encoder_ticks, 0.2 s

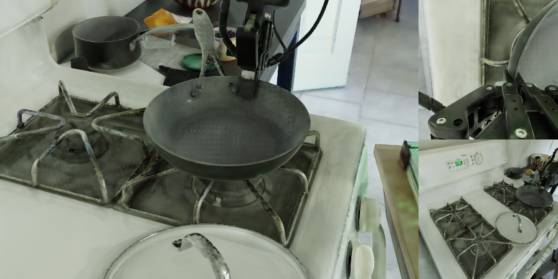R joints 0 -13 -34 -153 22 132 -36, 353 -138 77, 9 38 -92, 21 89 39, 5. Camera 339 510 434, 9 -82 -57, -99 -11 0
2049,1896,1667,312,2300,3553,1642,5

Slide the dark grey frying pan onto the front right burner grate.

2050,1880,1663,308,2291,3548,1653,0
